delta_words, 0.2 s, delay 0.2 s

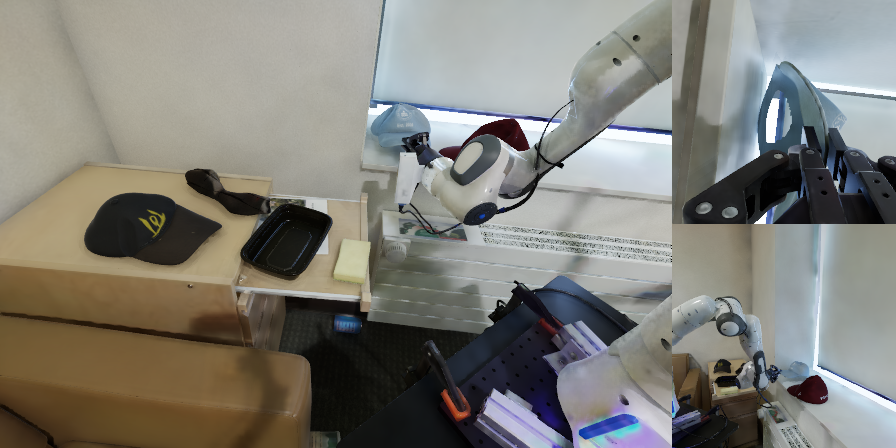R 226 393 849, -28 3 96, -6 -100 1, 9. Camera 506, 4 64 77, 100 -7 0

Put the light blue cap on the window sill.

R down 9 away 1 tipnear 1 close 9
